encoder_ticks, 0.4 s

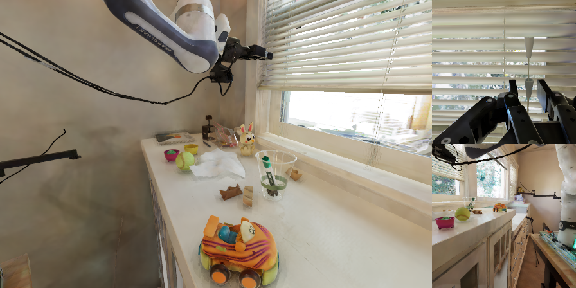R joints -17 15 20 -93 -116 151 117, 826 -30 366, 92 -39 -10, 39 92 0, 29. Camera 185 -462 281, 66 70 -28, 73 -69 -1
1851,2217,2281,995,727,3766,3376,29

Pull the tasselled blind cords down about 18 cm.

1854,2217,2275,996,729,3782,3370,36
